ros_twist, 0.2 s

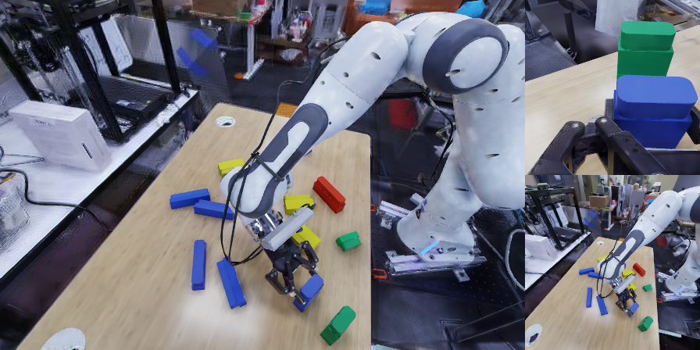R 357 266 64, -70 54 -46, 61 79 1, 64. Camera 467 513 693, 7 -69 -72, -98 -16 5

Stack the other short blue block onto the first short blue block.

twist: {linear: {x: 0.012, y: -0.001, z: 0.036}, angular: {x: 0.01, y: 0.00, z: -0.04}}
gripper: {position: 0.024}
